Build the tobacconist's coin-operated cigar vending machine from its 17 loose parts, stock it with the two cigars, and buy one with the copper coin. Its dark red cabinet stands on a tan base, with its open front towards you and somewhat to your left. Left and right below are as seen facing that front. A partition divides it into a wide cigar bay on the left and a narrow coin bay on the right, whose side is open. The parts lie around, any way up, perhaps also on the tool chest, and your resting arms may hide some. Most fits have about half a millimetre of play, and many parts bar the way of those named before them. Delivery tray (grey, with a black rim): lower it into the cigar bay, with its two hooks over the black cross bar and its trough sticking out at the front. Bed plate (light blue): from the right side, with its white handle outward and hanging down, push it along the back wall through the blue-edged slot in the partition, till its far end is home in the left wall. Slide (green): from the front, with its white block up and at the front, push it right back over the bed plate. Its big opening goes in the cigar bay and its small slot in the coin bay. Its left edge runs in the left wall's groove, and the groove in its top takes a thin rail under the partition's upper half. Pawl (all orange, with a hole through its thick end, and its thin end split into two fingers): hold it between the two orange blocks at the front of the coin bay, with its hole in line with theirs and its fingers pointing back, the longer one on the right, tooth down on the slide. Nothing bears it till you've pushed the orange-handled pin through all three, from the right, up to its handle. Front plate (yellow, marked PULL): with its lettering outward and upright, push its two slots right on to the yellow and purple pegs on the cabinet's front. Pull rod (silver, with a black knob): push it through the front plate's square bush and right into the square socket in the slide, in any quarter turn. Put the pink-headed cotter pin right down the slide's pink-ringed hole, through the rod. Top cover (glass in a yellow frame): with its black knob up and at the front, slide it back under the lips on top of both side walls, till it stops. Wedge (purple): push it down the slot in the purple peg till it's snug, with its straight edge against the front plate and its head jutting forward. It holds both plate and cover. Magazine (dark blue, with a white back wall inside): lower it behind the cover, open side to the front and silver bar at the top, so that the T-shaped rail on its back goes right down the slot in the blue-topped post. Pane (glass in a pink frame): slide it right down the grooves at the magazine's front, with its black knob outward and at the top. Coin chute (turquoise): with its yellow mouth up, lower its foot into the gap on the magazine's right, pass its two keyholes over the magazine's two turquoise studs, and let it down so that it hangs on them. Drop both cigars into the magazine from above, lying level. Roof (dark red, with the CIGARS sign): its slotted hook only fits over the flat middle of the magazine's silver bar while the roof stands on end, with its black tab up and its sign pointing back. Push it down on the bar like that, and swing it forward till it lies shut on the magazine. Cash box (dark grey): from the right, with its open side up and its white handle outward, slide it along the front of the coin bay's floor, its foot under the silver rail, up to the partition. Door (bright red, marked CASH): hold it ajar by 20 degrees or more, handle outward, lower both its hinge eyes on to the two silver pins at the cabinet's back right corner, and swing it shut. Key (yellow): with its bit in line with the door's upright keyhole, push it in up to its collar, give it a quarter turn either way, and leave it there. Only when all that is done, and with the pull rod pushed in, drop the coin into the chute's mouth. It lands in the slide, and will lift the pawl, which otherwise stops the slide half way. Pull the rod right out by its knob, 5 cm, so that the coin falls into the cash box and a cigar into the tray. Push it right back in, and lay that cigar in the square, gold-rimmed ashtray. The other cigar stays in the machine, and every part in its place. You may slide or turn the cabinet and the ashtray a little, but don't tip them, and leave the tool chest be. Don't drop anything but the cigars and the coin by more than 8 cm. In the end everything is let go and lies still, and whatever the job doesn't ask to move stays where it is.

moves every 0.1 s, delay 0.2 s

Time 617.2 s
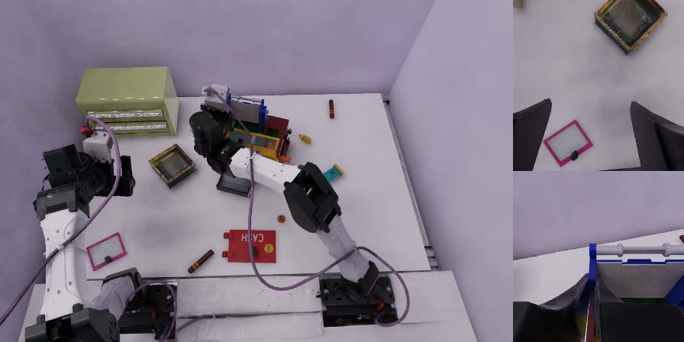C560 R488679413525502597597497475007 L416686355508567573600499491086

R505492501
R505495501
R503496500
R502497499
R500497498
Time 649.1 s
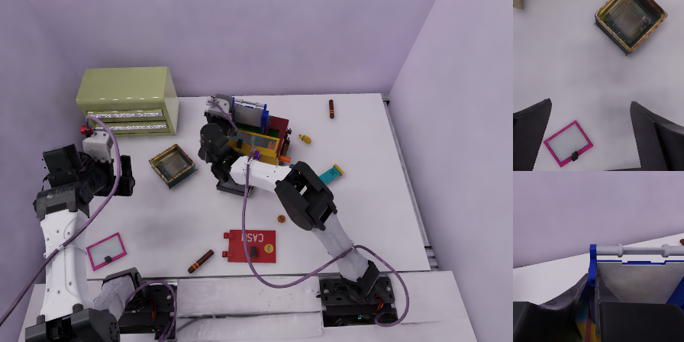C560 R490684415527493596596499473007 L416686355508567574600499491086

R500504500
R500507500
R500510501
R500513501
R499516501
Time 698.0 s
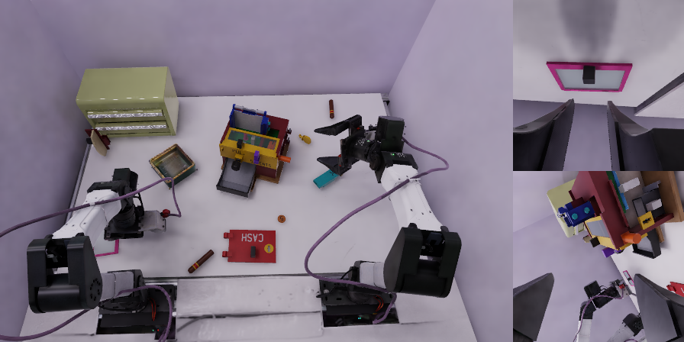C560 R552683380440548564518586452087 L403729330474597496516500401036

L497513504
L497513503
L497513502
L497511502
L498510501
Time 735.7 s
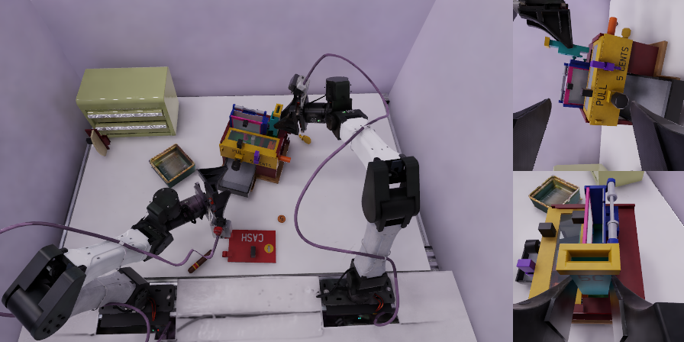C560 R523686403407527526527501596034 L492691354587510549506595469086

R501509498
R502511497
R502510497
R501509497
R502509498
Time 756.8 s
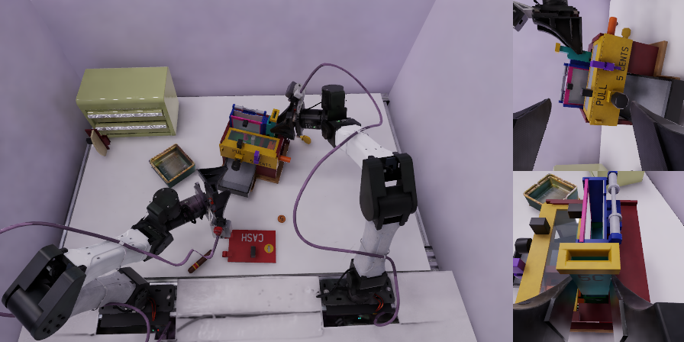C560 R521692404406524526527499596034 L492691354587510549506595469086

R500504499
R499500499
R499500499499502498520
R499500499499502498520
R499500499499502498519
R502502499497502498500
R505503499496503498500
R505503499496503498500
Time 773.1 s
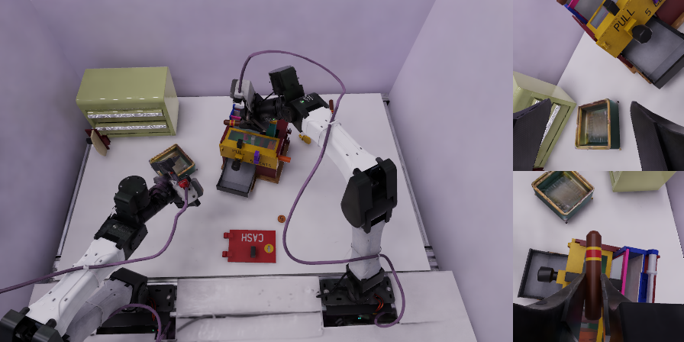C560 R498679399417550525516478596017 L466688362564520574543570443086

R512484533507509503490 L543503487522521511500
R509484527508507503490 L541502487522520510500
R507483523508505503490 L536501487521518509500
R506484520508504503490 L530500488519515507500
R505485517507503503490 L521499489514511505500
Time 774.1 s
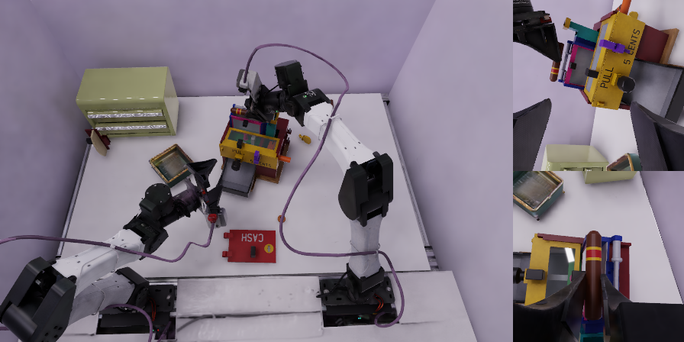C560 R501681407420549533524476594017 L487689358582510556514592463086

R507498509502503501490 L514508487506508504500
R507497509503503501490 L514509487505508504500
R507497508503503501490 L512509488504507503500
R507496508503503501490 L509509489502506502500
R507492509503503501490 L506508490501505502500
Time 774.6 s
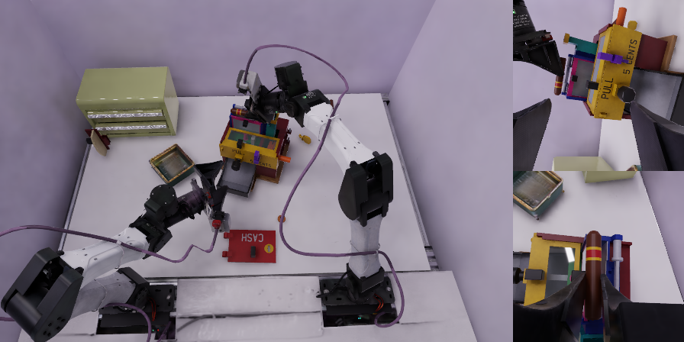C560 R501682407420550533524476594017 L490689357585509552510594468086

R506488509504502502490 L505508490501504502500
R506488509504502502490 L504508490500504502500
R506488509504502502490 L504508490500504502500
R505489509504502502490 L504508491500503502500
R504489507503502502490 L502505494
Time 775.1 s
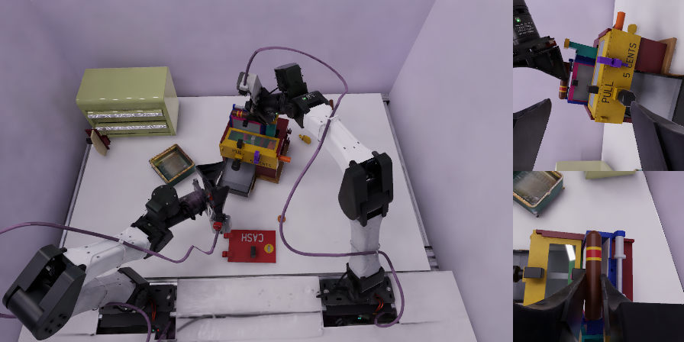C560 R502684407420550533525477594017 L491690356586509550508595469086

R501491504503501501490 L501501497
R499492501
R499493500 L499498500
R499494500 L499498500
R499494499 L499498500
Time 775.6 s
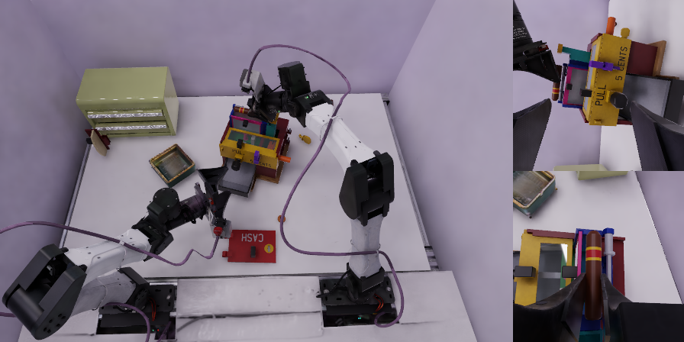C560 R503683409420549536527475593017 L492692354587511549506595469086

R499494499
R499494499
R499494499
R499495499
R499497498
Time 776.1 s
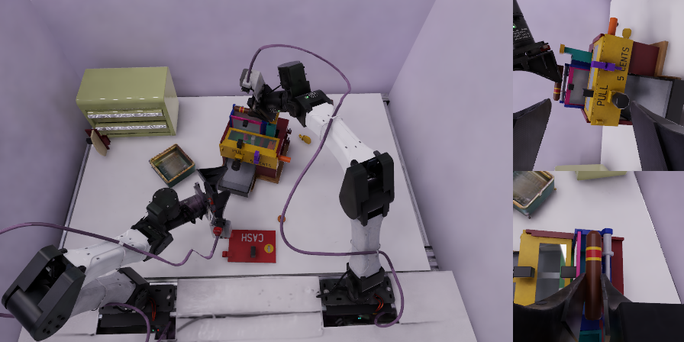C560 R503682410420548536527474593017 L492691354587510549506595469086

R500498498
R500498498
R500498499
R501499499
hold
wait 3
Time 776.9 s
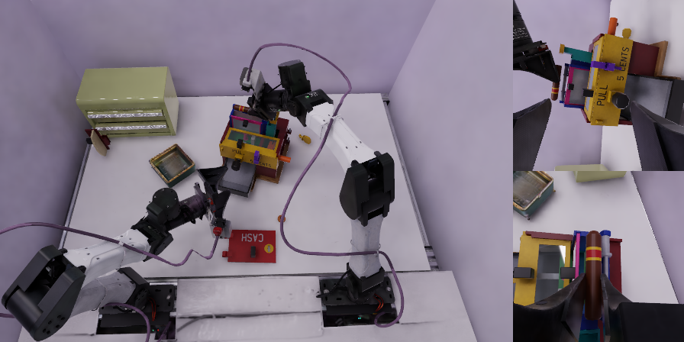C560 R503681409420548537527474593017 L492691354587510549506595469086

R500503499
R500503499
R500504499
R500506500
R500507500
R499509500
R500510500499500501490
R499512500
R500513500
R498511500
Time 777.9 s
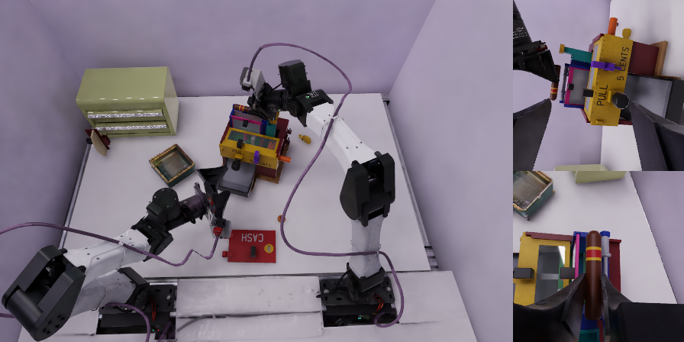C560 R503682409420548537527474593017 L492691354587510549506595469086

R498508500
R498506499
R499506499
R499507499
R499506499
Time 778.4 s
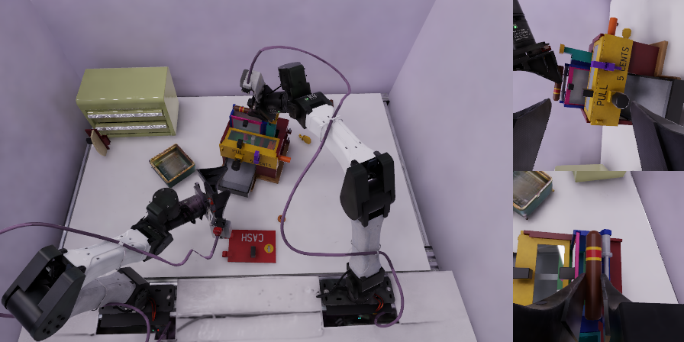C560 R503683410420547537527473592017 L492691354587510549506595469086

R499504499
hold
hold
hold
hold
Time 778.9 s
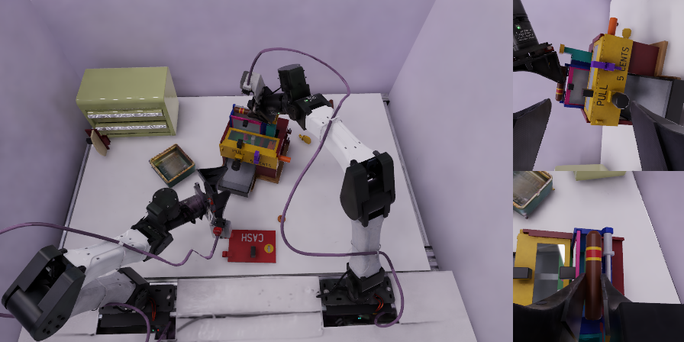C560 R503684410420547537527474593017 L492691354587510549506595469086

hold
R498499498
R496499498
R497500498
R498501499
R498501499
R498501499
R498501499
R498501499
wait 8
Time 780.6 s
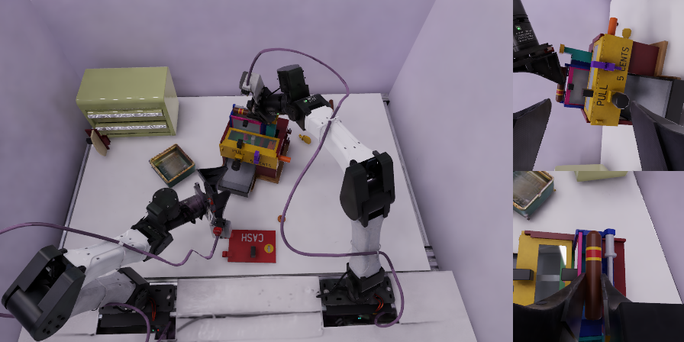C560 R502684409420547537527474593017 L492691354587510549506595469086

R501501500500500500514
R501500500500500500507
R501500500500500500506
hold
hold
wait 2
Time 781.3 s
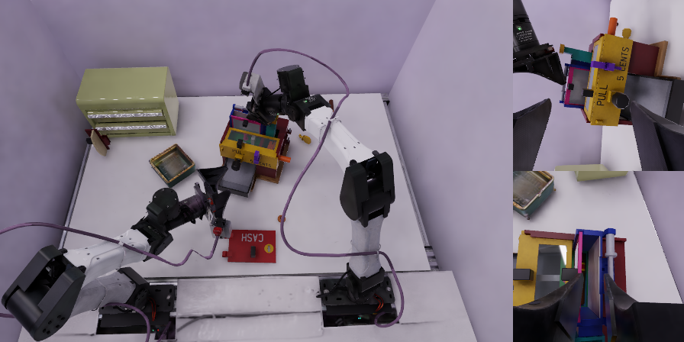C560 R502685409420547537527474593023 L492691354587510549506595469086

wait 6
R501497499499500499500
R501495497
R502491496497500499500
R503486496496501498500
R504473502499503500518
R504466509501505502518
R512469517501511503514
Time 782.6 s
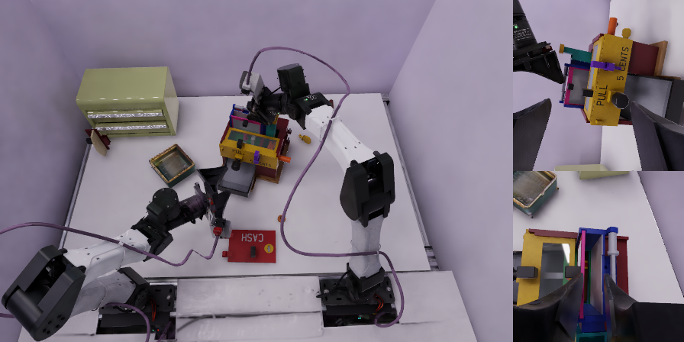C560 R502681408420548536527476593027 L492691354587510549506595469086

R519473522499516504500
R530481529498521504500
R540483536499525505500
R536485533500522504500
R537485534502522504500
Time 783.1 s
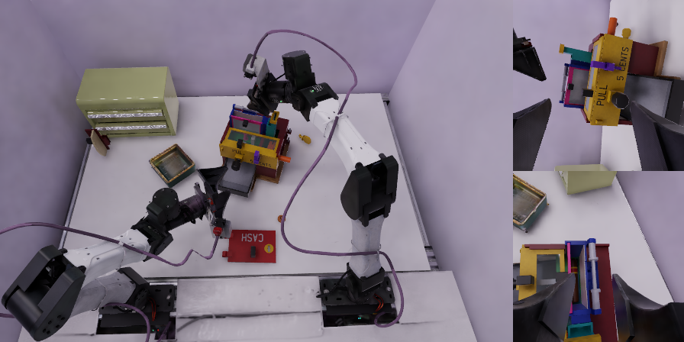C560 R507672413423544546540478589041 L492691354587510549506595469086

R537486533503522504500
R536487532503521504500
R541493533503523504500
R545500533502523504500
R545506531501523504500
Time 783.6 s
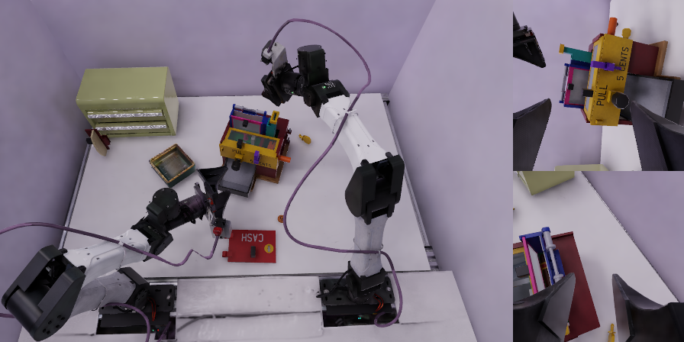C560 R518670423432541561559480578041 L492691354587510549506595469086

R546512530500523503500
R546515529500523503500
R546518528499523503500
R535513523500518502500
R536516522500518502500
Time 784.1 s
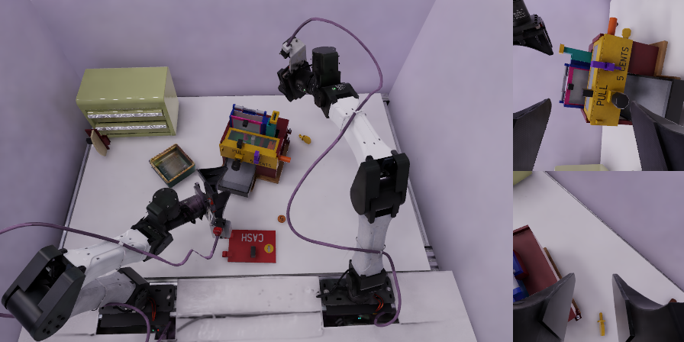C560 R531674430445541573574483565041 L492691354587510549506595469086

R537521522500518501500
R542532523498520501500
R537528520498518501500
R538529521499518501500
R538535521498519501500
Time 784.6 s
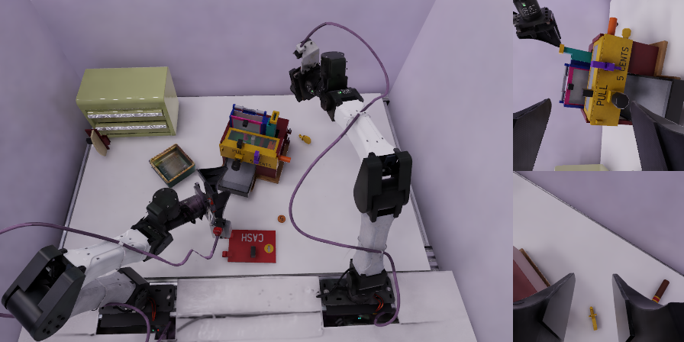C560 R543680435458541581585487551041 L492691354587510549506595469086

R542543522497520501500
R537540519497518501500
R538543519496518501500
R539545518496519501500
R542547519497520501500
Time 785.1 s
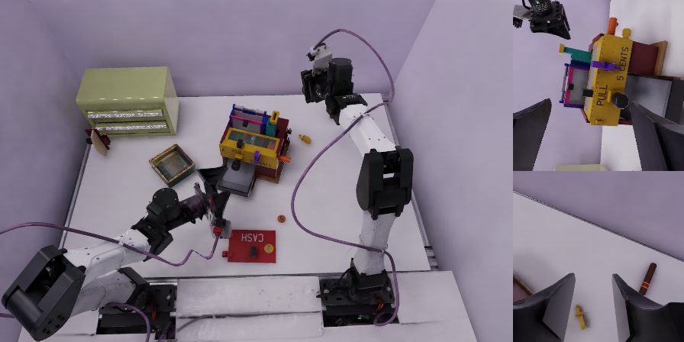C560 R553688439470541586592489537041 L492691354587510549506595469086

R537543516497518500500
R539546515497518500500
R539545515497519501500
R542548515497520501500
R538544513497518501500
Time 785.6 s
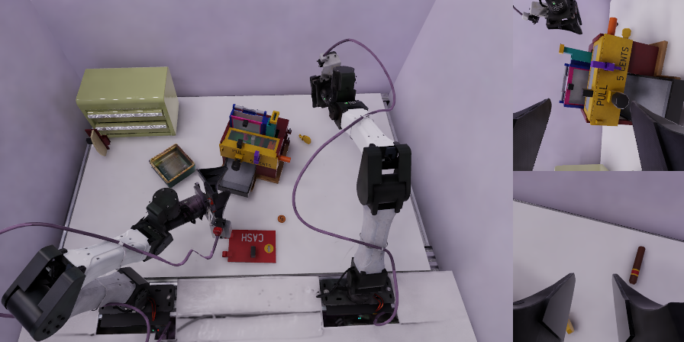C560 R563698443483543589597492523041 L492691354587510549506595469086

R538548510496518500500
R536548508496517500500
R536548508496517500500
R534547507496516500500
R530545507496514499500
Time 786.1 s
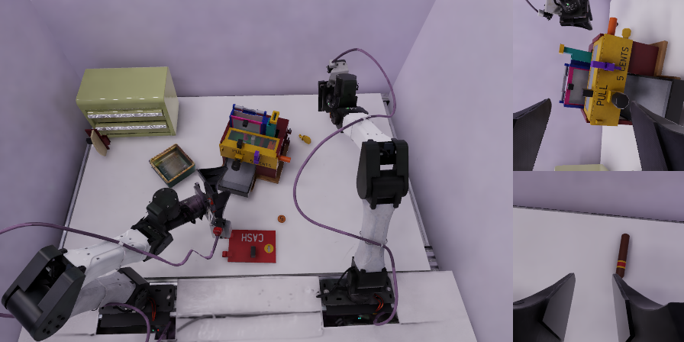C560 R571707445494545589599494510041 L492691354587510549506595469086

R525540507496512499500
R521536508497510499500
R519532508498508499500
R519525509499508499500
R518519510500508498500
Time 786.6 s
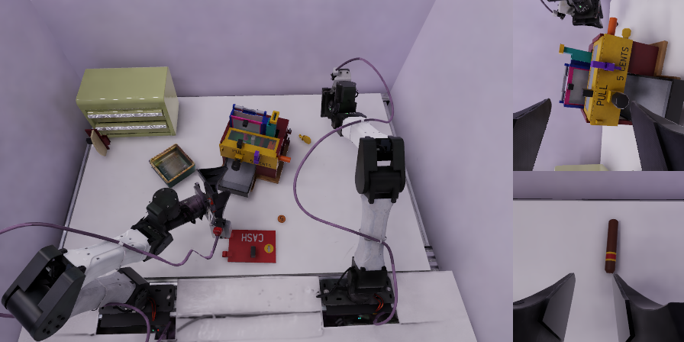C560 R577720446501550587600495501041 L492691354587510549506595469086

R518516511500508498500
R517515511500507498500
R517515512501507498500
R516514509500507498500
R516512508501507498500
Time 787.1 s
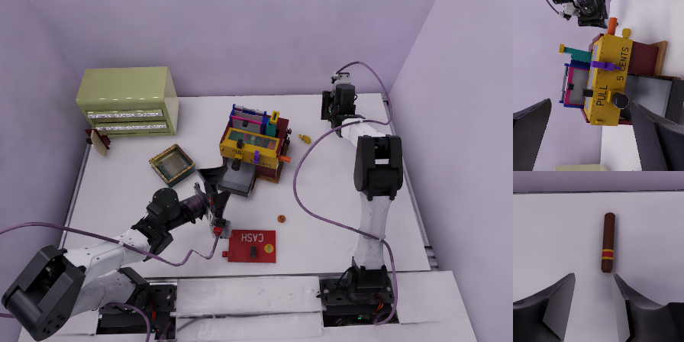C560 R579723447503551586600495499041 L492691354587510549506595469086

R515509508501506499500
R514507508501506499500
R514508508501506499500
R513508508501506498500
R512508506500505498500
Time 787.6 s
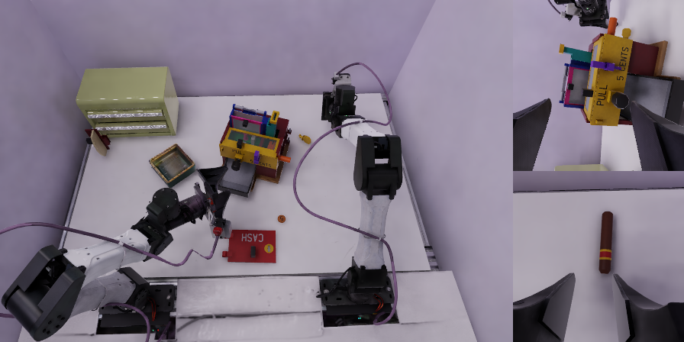C560 R579724448504551586600495498041 L492691354587510549506595469086

R508507502500504499500
R505502501
R501498501
R500497501
R499498500
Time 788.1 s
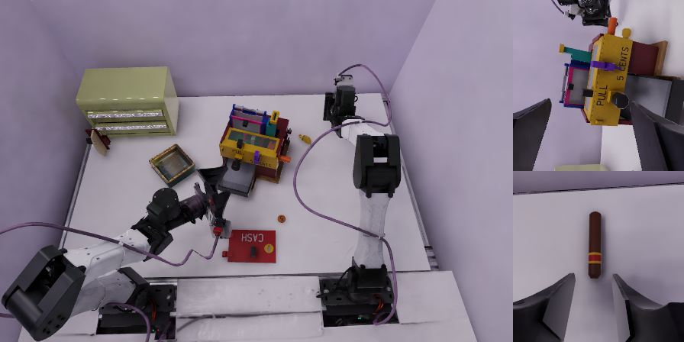C560 R583727449509551586600494493041 L492691354587510549506595469086

R498499500
R498499500
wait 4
R498499500
hold
hold
R500505505
R500511510
R501516514
R501523514
R502523509
R502519508
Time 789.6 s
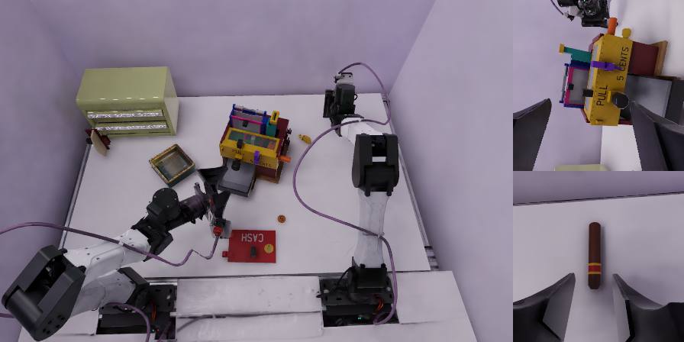C560 R583727453510549587600494492041 L492691354587510549506595469086

R502512508
R503509509
R503511507
R503514505
R504516504497500500500
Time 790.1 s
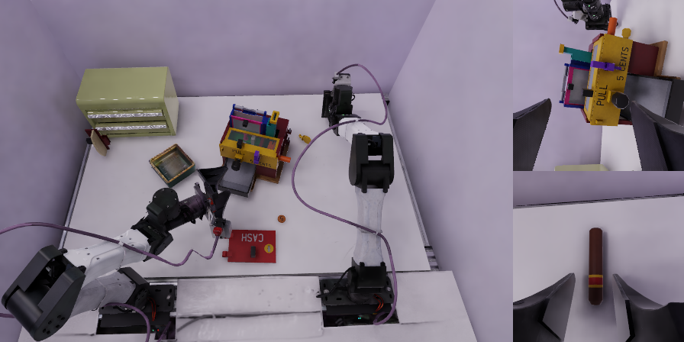C560 R583731457510548587600494492041 L492691354587510549506595469086

R504515503497500500500
R504513500497500500500
R504512498496500500500
R503512497496500500500
R503511497496500500500
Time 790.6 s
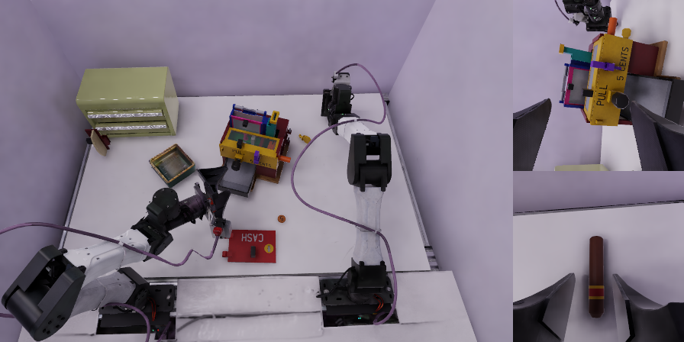C560 R583732459510547588600494492041 L492691354587510549506595469086

R503512496496500500500
R503514495496500500500
R503512496496500500500
R502509497
R501505498
